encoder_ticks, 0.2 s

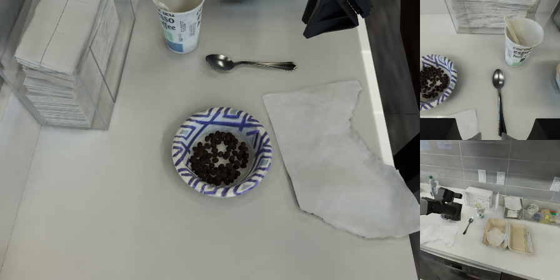R joints -7 94 66 -16 -6 -5, 423 -35 134, 72 3 -70, 3 -100 -1, 27. Camera 549 377 544, 3 -45 -89, -100 -8 1
1973,3116,2794,1863,1978,1986,27

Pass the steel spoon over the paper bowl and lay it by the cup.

1957,3215,2796,1937,1954,1956,27
